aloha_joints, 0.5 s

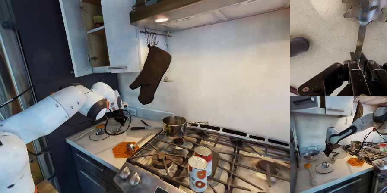R joints 1 68 39 -63 -49 132 25, 758 330 37, 24 8 -97, -32 95 0, 11. Camera -9 -575 573, 75 61 -25, 61 -79 -9
[0.011, 1.186, 0.682, -1.092, -0.863, 2.312, 0.445, 0.12]

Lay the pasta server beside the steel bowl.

[0.036, 1.227, 0.687, -1.023, -0.846, 2.269, 0.402, 0.00]
